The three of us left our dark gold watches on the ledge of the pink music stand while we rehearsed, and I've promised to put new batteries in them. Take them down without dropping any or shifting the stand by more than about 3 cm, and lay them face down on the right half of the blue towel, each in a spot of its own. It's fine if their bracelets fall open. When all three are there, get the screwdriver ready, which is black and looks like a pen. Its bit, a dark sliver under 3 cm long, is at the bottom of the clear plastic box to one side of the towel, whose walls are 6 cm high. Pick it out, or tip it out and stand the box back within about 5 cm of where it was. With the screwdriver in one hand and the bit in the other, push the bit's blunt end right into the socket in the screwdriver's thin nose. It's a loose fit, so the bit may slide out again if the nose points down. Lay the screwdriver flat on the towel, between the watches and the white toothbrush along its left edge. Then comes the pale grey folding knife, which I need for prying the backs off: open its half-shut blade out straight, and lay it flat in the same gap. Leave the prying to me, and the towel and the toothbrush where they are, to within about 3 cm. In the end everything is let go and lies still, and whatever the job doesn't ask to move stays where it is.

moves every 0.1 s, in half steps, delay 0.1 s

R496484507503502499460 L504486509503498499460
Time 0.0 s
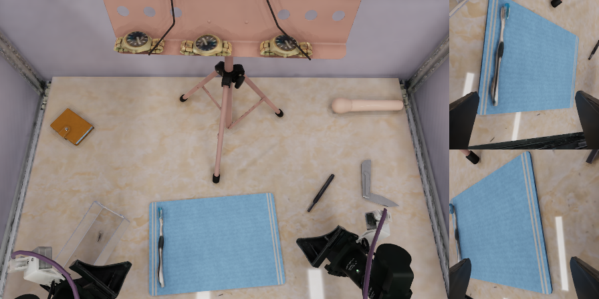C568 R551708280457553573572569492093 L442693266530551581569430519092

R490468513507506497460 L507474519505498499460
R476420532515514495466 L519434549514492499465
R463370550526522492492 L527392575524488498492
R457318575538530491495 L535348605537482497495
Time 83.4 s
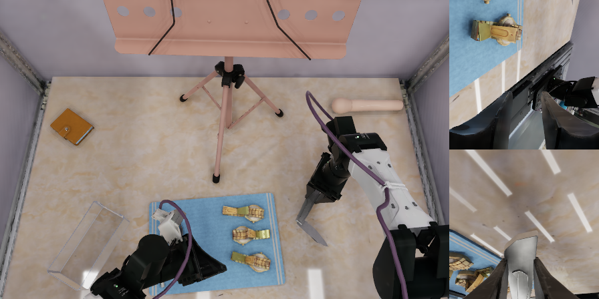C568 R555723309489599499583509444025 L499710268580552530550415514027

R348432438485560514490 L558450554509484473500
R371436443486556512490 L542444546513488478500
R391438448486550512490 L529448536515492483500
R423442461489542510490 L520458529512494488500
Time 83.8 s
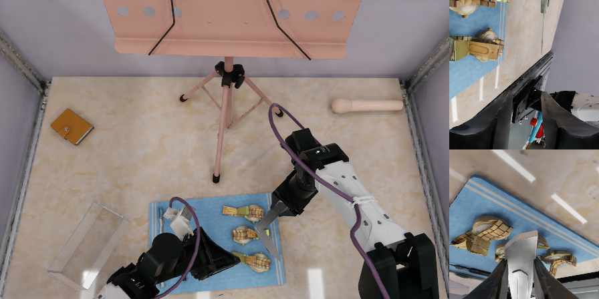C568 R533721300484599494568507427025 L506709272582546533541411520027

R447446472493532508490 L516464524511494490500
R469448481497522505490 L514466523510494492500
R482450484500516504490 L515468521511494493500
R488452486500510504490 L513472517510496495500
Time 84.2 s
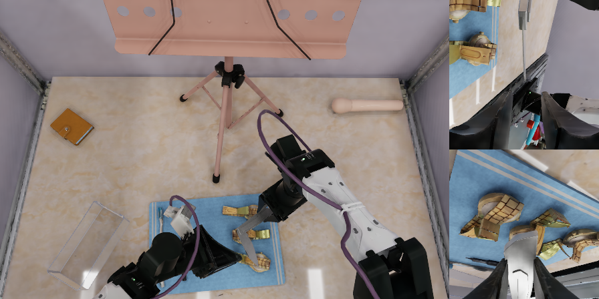C568 R525720297482598492558504419025 L507708273583544535539410520027

R489452487501506505490 L509480512508498495500
R489452487501504505490 L503492507
R489452487501504505490
R490456489502502504490
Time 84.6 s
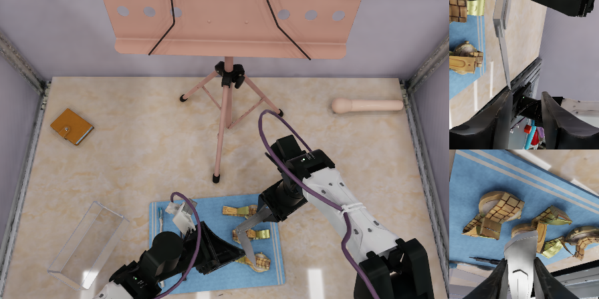C568 R525718297481598493556505417025 L508704275583540538537408516027

R492466490 L498504499
R497484493 L498504499
R499496502
R500500507
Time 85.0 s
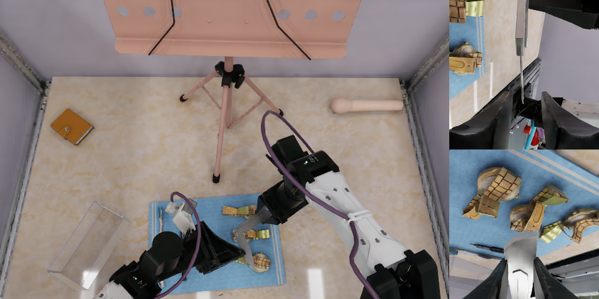C568 R524714295480598493555505417025 L508704275583540538537408516027

R499500509
R499502509
R500504504
R500506504
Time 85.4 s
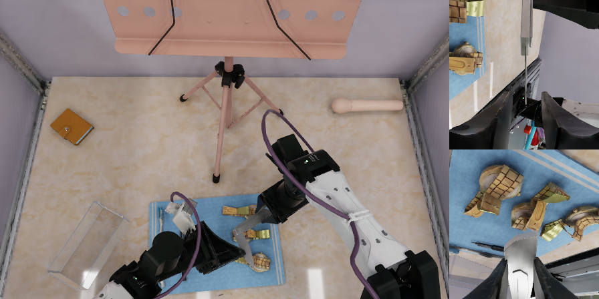C568 R524713296480598494555506417025 L508704275583540538537408516027

R501506503
R501506503
R501508503
R501506503
R502508501
R502508501
R503508499
R503506499
R503504499
hold
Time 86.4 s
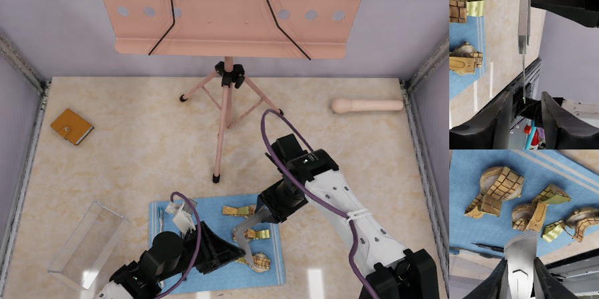C568 R524713296480598493555506417025 L508704275583540538537408516027

hold
R503500499 L508508502497504501500
L519516507496506500500
L526518511496510500500
L531510514498510496500
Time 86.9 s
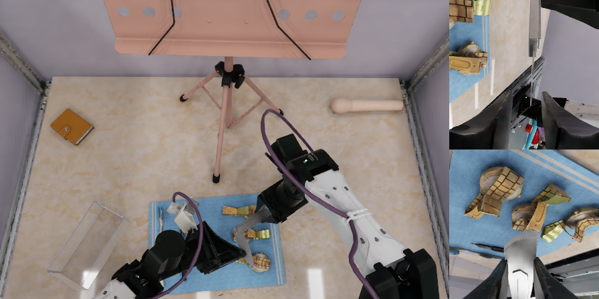C568 R524713296480598493555506417025 L509708275583543536539410519027

L525492513502508492472
L516486508504506493472
L508490502505504496483
R498496499 L499506497
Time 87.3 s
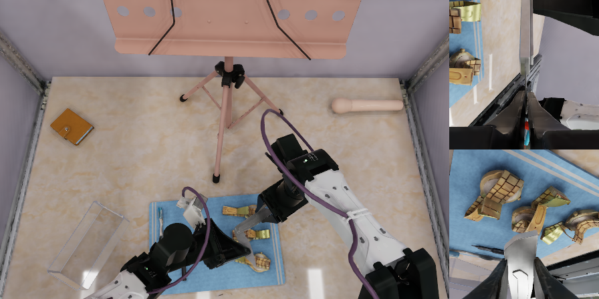C568 R524714296481598493555505417026 L513707277586540533536408516002

L499506497
L499506497
L499506497
R498496499 L499506497
L499506497
R498496499 L499506497
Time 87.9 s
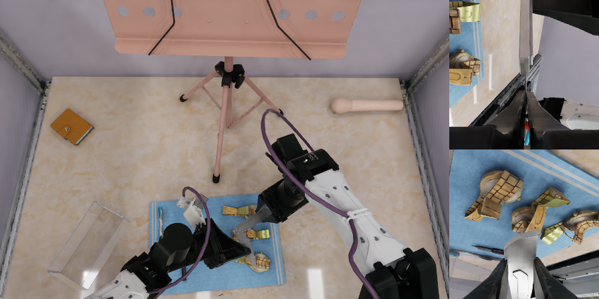C568 R524714296481598493555505417026 L513707277586539533536408516002

R493496503504494505490 L499506497
R490496508506486506490 L499506497
R480494521514466508490 L498506499
R470492531522446511490 L497506501
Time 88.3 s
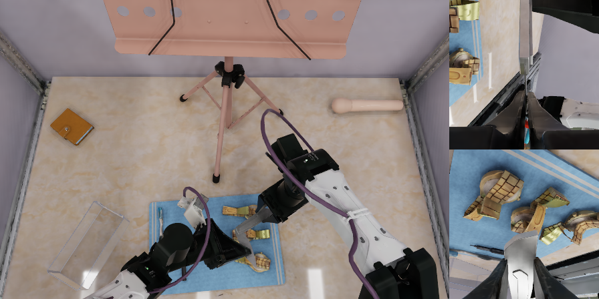C568 R524714296480598494557506418026 L513707276586539532536408516002

R457488540527430514490 L496506502
R450488540531420514490 L496508502
R444484534533416515490 L497508501
R441482528535414516490 L497508498
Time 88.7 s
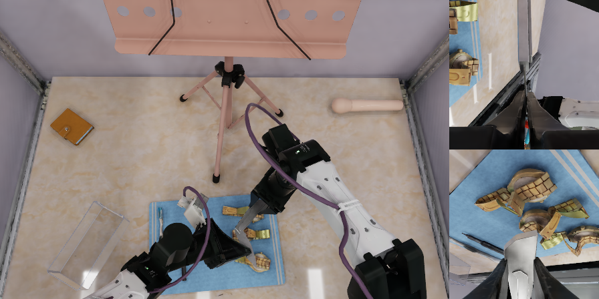C568 R520713302476597498579518441026 L513707277586539532536408515002

R439480519535412516490 L497508498
R436478513532410517490 L497506498
R434476505532408517490 L498506499
R434476497532408517490 L498506499
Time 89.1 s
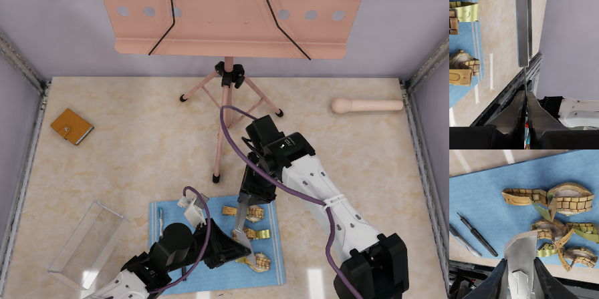C568 R512710306470595502593530480026 L513707277586539532536408514002

R439474489530412516490 L498504499
R443474482528416515490
R456478480523432512490
R467482480515446509490
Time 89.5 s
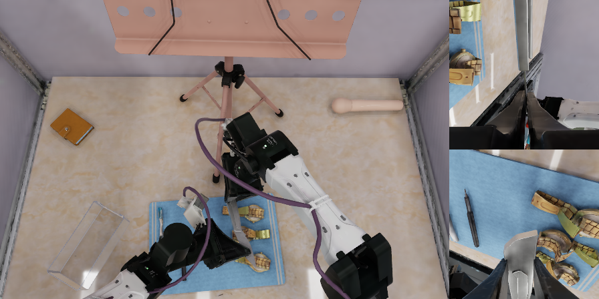C568 R504708306462593503590536523026 L513707277586540532537408515002

R480488486509466505490
R489490491505478503490
R493492489503482502490
R496492488502484501490
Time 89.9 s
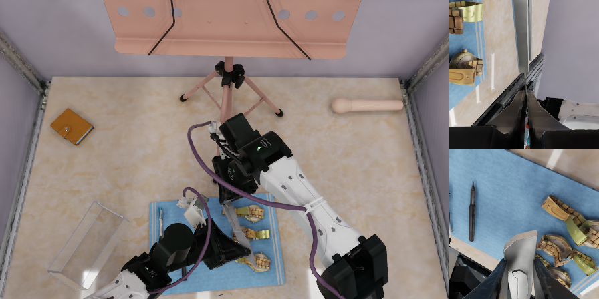C568 R501707305460591502586537535026 L513708277586540533537408515002

R496492488502484501490
R496492488502484501490
R495492490502486501490
R496494491502488501490
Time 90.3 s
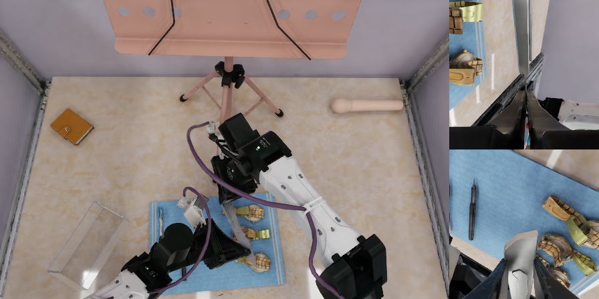C568 R501707305459591502585537537026 L513708277586540533537408515002

R500496493502492501490
R503498495
R504498498
R505500499
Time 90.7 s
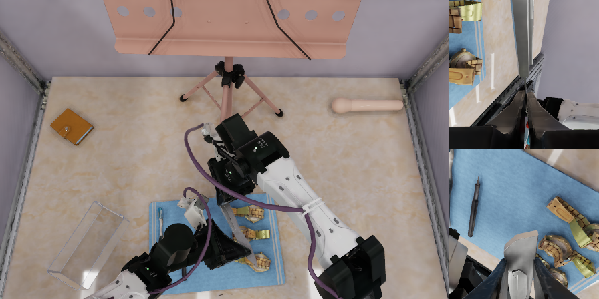C568 R499706304458591501582538542026 L513708276586540532537408515002

R507500500
R505500499 L497500501498500499527
R505500499 L497500501498500499527
R506500501 L497500501500500500522
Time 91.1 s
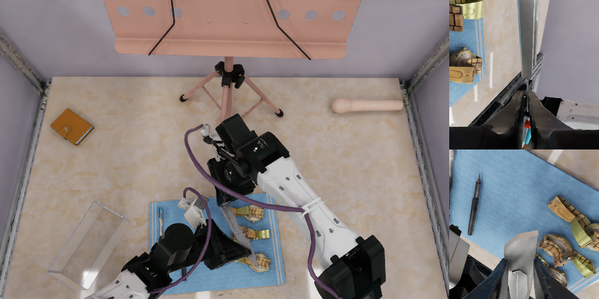C568 R500706303458591499582538544026 L513709276585542532538409518016

R498498511502510501490 L503486502509502496500
R497498512502510501490 L494480499510502495500
R498498511502510501490 L483474494510502495500
R498498511502508501490 L454462484511502497500
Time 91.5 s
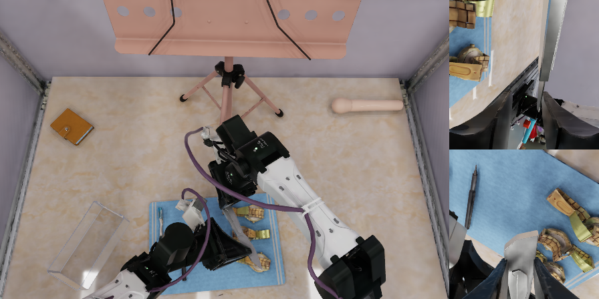C568 R501706302459591498582538544026 L512710276585543531538410521028

R498498511503506499490 L430450472513504498500
R491504506507510492490 L401444478534510513500
R484508504508514486490 L387446486555516529500
R462526501513528471490 L374454499578524549500
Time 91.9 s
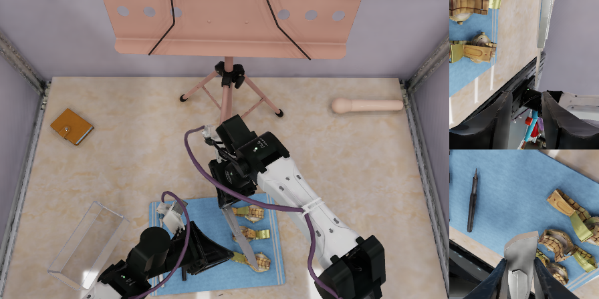C568 R501706303460592499584537540026 L500704274583543535540410517028

R440544492516538458490 L363472502589530565500
R426572491516544451490 L355486501591536581500
R428602496513548447490 L351486506592542591500
R459628498504546451490 L355476508590548594500
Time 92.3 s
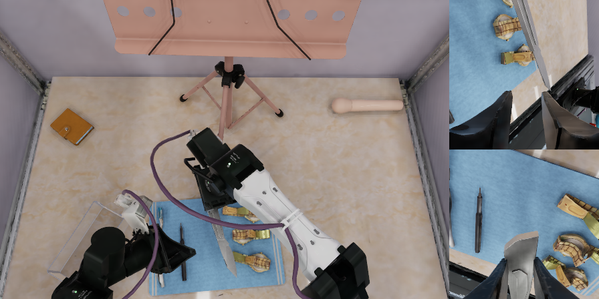C568 R491708301474596511593521531026 L478699277572550548564425482028

R487636502502542454490 L357470512588552595500
R511614502500530465490 L374474508574550587500
R512588507505520477490 L394476506563548578500
R505564508506510487490 L429478501548544559500
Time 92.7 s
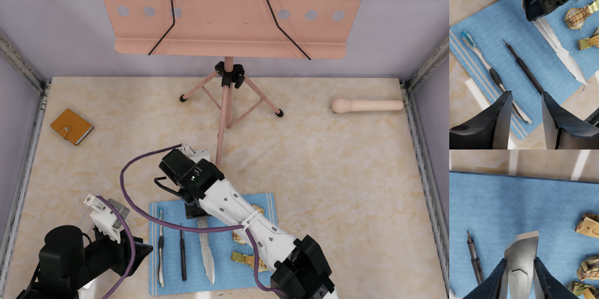C568 R487725299494599513599504515026 L455696279557559557581469451028

R500558504505506491490 L454474503539538544500
R499554502502502492490 L481470505528528527500
R499548502504502493490 L496466507524520514500
R499542502504500493490 L506464509520516505500
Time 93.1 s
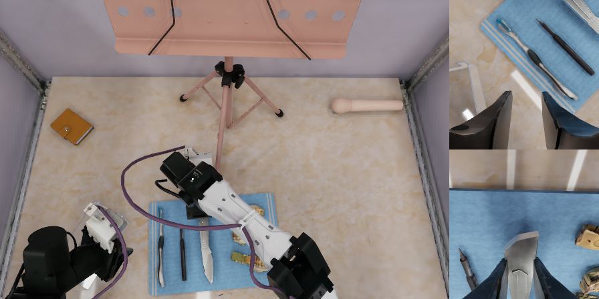C568 R487729300496599514599502511026 L447698278551565556578492438028

R501540498502500492490 L507462511520512502500
R500530500502500492490 L507462511517510499500
R500528500502500492490 L509462512517508499500
R500528500502500492490 L507466511514506499500
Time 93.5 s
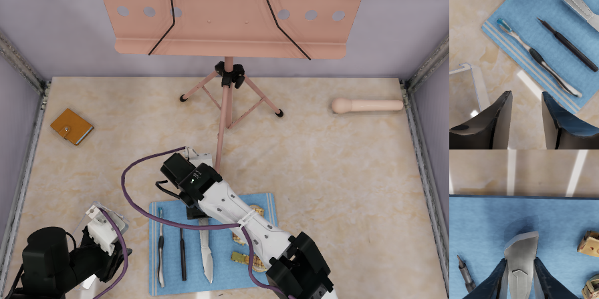C568 R487731300496599515599502511026 L447697278552565556576495435028

R500528500502500492490 L506476509510504499500
R499526497501500494490 L504488505505504499500
R499524497 L502496504
R499518497
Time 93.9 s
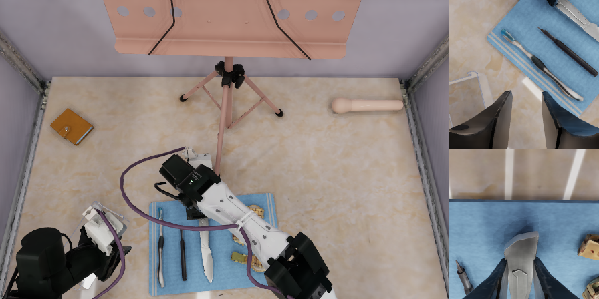C568 R487732300498599516599500511026 L447693279553562558574498433028

R503510499
R502504501
R502504501
R502504501
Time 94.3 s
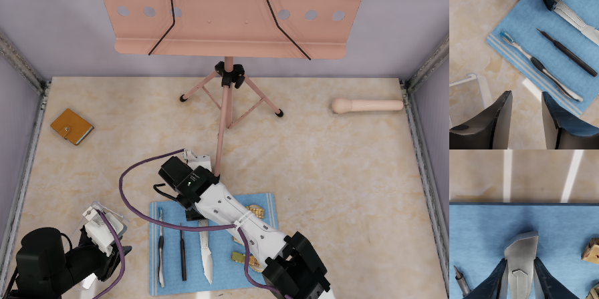C568 R487733300499599516599499511026 L447693279554561558574498433028

R502504501
R502504501
R502504501
R502504501
R502504501
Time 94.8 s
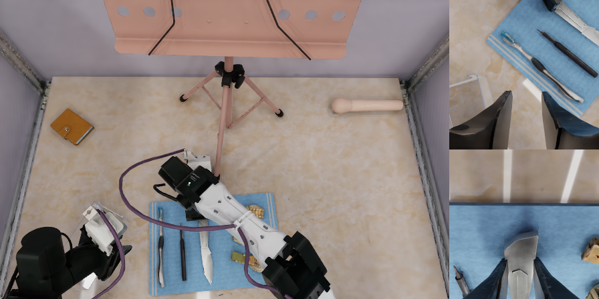C568 R487734300499599516599499511026 L447693280554561558574499433028

hold
hold
hold
R502500501500500500514
R502500501500500500514
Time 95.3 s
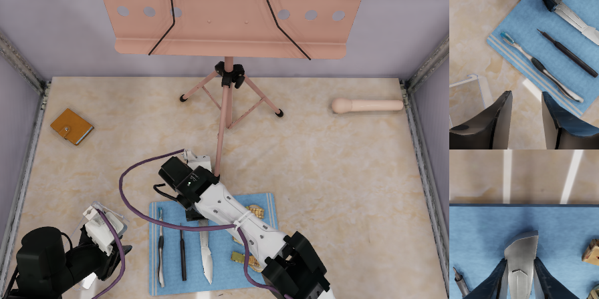C568 R487734300499599516599499511026 L447693280554561558574498433028

R503500499500500500512
R504502498
R504502498
R504502498
R504502498
R504502498
R504488498
R504474498
R519442495502494504500
R533408492506490509500
R571388482519478523500
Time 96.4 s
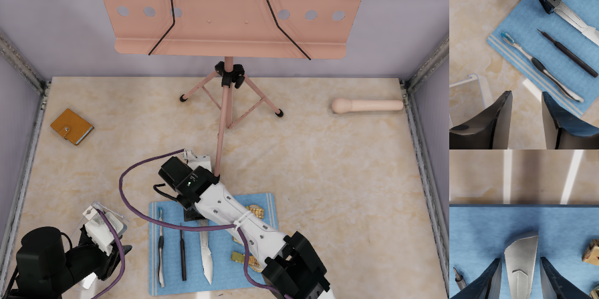C568 R487734299500599515599499511038 L447693280554561558574498433028

R595368482531468537500
R606350494547460554500
R589342519561454565500
R577358523570448561500
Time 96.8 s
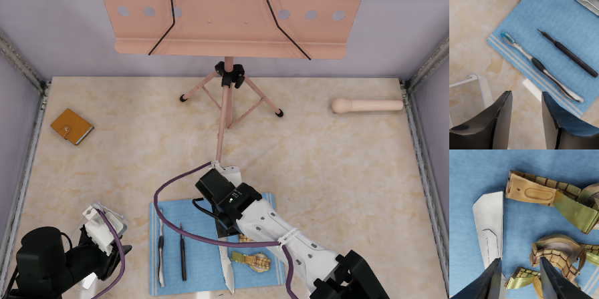C568 R509724290492598520597503522038 L447693280554561558574498433028

R574376517575442554500
R574384509580440541500
R573382507584438535500
R561384511581444528500
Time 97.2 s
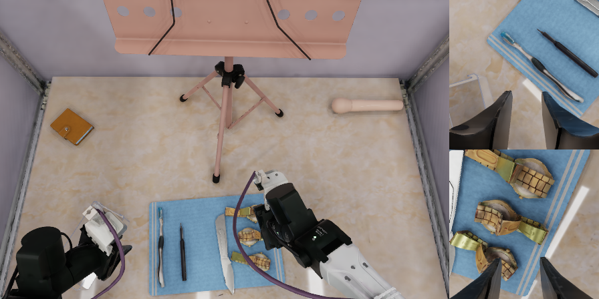C568 R530712288469586541590512542038 L447693280554561558574498433028

R548390513577448523500
R522410513561456518500
R506430509548462513500
R486444508533468511500
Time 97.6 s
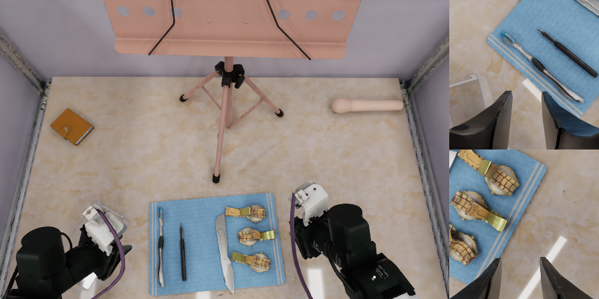C568 R543703288457569558582503557038 L447693280554561558574498433028

R479452508526476511500
R476454509521480512500
R476456509519484511500
R478456510518486513500
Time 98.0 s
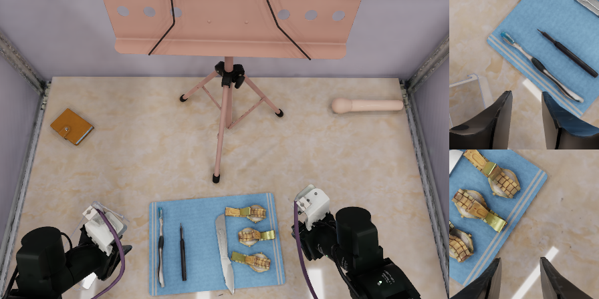C568 R543702288452566558577500563038 L447693280554561558574498433028

R479456508516488512500
R481460507514490511500
R487468506512494507500
R491480506507496504500
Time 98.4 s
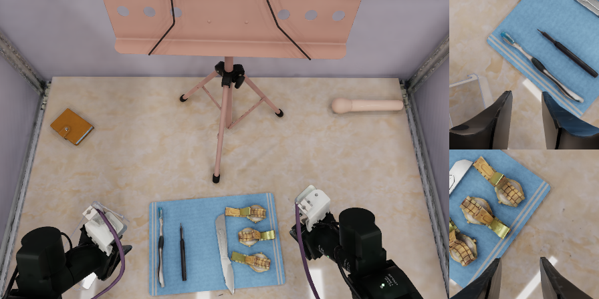C568 R541698288447561559575500567038 L447693280554561558574498433028

R495490504
R498496503
R501496503
R501496503
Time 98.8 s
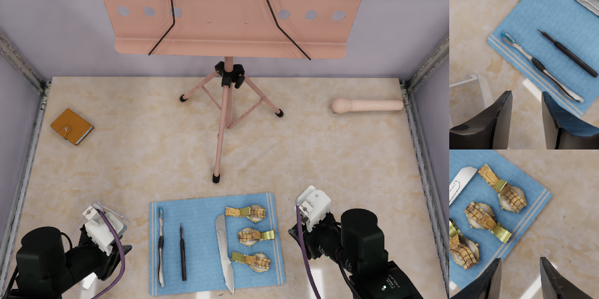C568 R540697289445559560573499568038 L447693280554561558574498433028

R501496503
R501496503
R501498503
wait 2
R503504499
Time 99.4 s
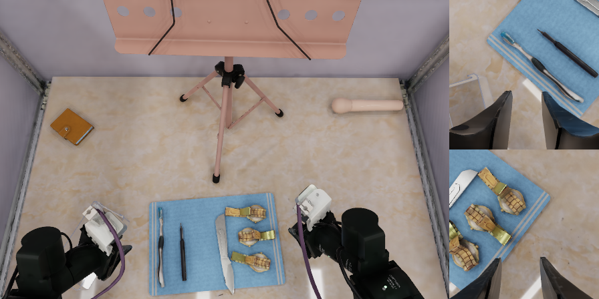C568 R540696289445558560573499568038 L447693280554561558574498433028

R503504499
R503504499
R503506499
R503506499
R503504499
R501504498
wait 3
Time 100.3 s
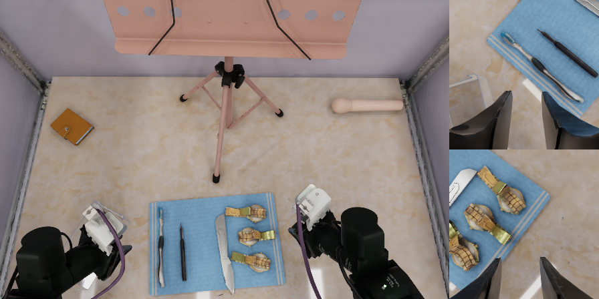C568 R540696289446559560574499568038 L447693280554561558574498433028

hold
L512506503493494500510
L526512504483488501510
L558528512460474501507
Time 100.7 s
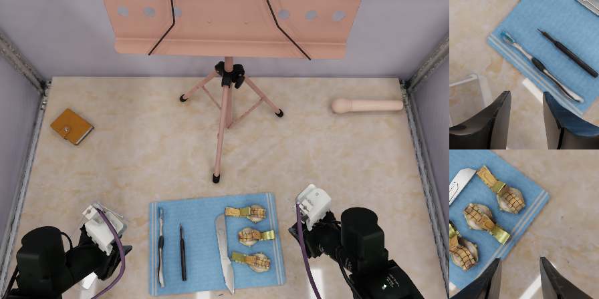C568 R540696289446559560574499567038 L448693280554562557574498433034

L586540519440460503500
L608554526423442507500
L616566525416426512500
L616570521421414522500
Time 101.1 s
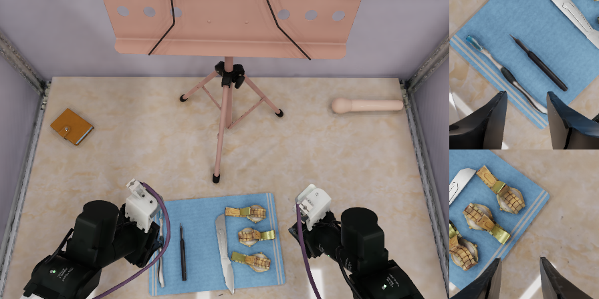C568 R540696289446559560574499567038 L465699284547578542581482444037

L617570519429408532500
L615570515442406542500
L609570510450408552500
L571574499463424550500
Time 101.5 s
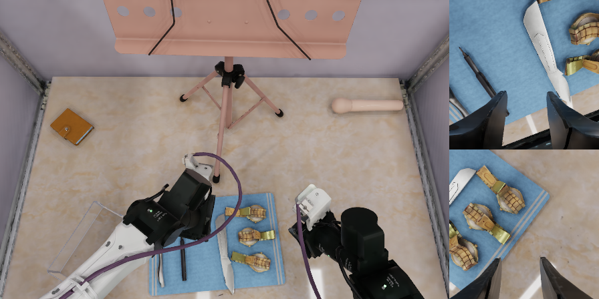C568 R540696289446559560574499567038 L490709290524594524596480482037

L533576487471440543500
L485562475481458535500
L470542477489472526500
L470518484497484517500
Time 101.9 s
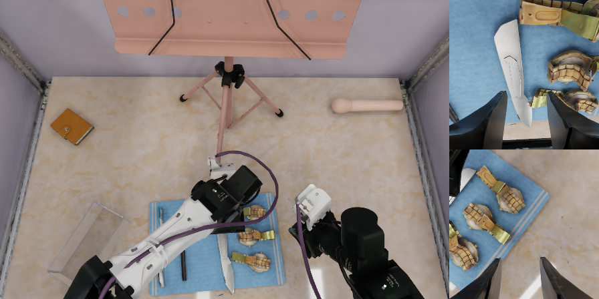C568 R540696289446559560574499567038 L500720291504599513600495508037

L476510490499490513500
L476508490499494513500
L477508488499496513500
L477508488499496513500
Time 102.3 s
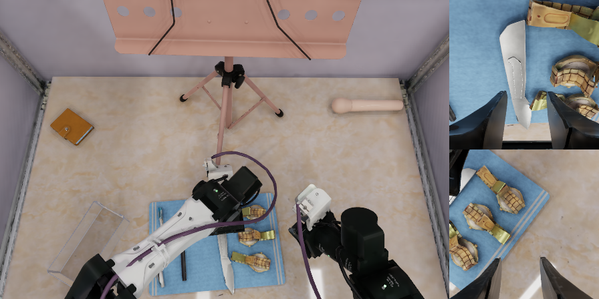C568 R540696289446559560574499567038 L500721291502599513599496513037

L477508488499496513500
L479508488498498511500
L482508487498500508500
L488506488497500505500
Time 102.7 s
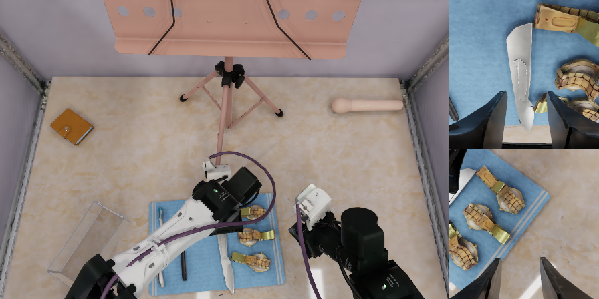C568 R540696289446559560574499567038 L498722291499599514599499514037

L495502492
L502496497
L503496499
L503496499
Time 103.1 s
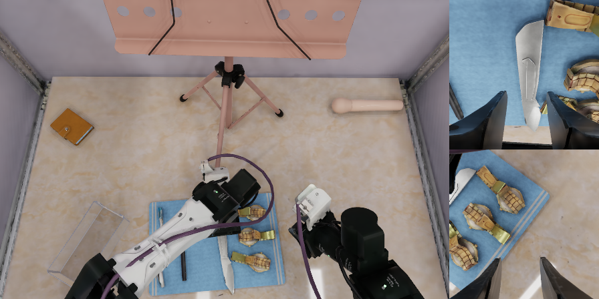C568 R540696289446559560574499567038 L497723289496599513599502515037

L503496499
L503496499
L503496499
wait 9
L500506500
L501518498
L501530498
L505536503502502497500
L509538505
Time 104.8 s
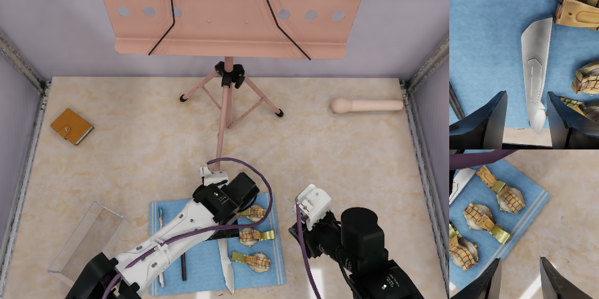C568 R540696289446559560574499567038 L496726288495599511599503514037

L510540506505502496500
L512536507
L512532507
L511530509
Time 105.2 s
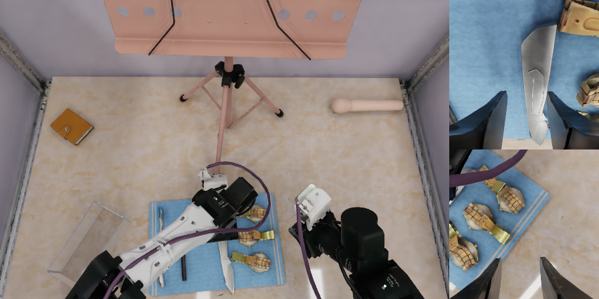C568 R540696289446559560574499567038 L496730287496599512599502514037

L508530507
L506528506
L504524505
L502524504
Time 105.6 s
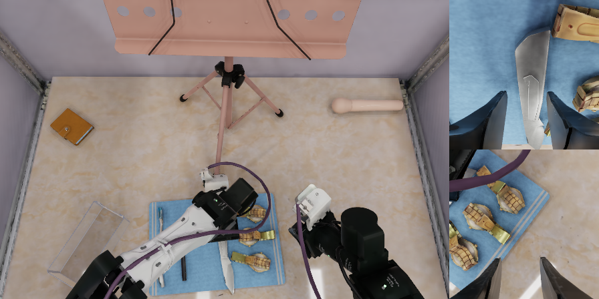C568 R540696289446559560574499567038 L497731288498599514599500514037

L501524503
L499524502
L499522502
L500522500
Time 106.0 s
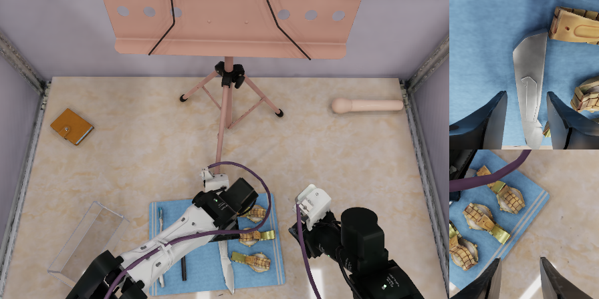C568 R540696289446559560574499567038 L497731288498599515599500514037

L498520499
L498514499
L500506500
L500504500
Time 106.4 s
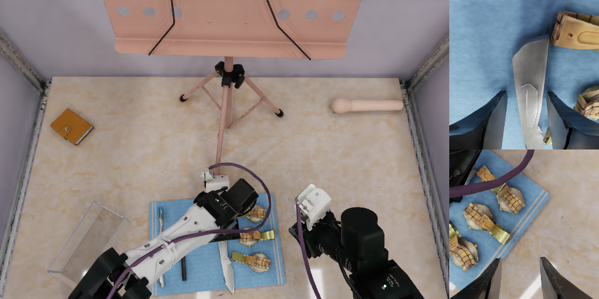C568 R540696289446559560574499567038 L497733288497599514599501514037

L500504500
L499504502
L500504500
L500504500
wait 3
L500504500499502502474
L500504500499500502474
L496504500498500503482
L491504499498500503489
